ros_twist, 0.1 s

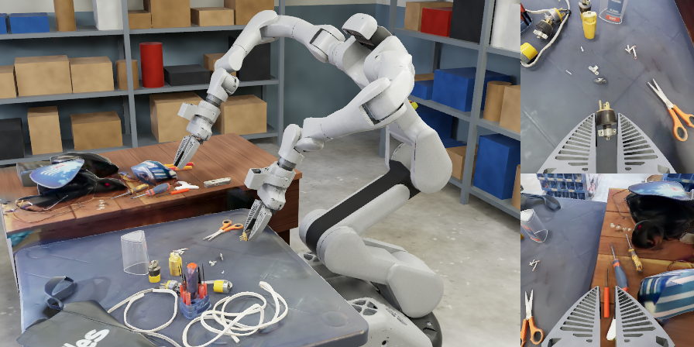R 573 -261 183, 56 14 -82, 23 -97 -1, 24. L 448 134 70, 42 -12 -90, 2 -99 14, 34. Camera 989 1682 864, -33 -88 -34, -94 35 0

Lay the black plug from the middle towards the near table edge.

right_twist: {linear: {x: 0.000, y: 0.000, z: 0.000}, angular: {x: 0.00, y: 0.00, z: 0.00}}
right_gripper: {position: 0.025}
left_twist: {linear: {x: 0.021, y: 0.116, z: -0.050}, angular: {x: 0.09, y: -0.49, z: -0.18}}
left_gripper: {position: 0.031}
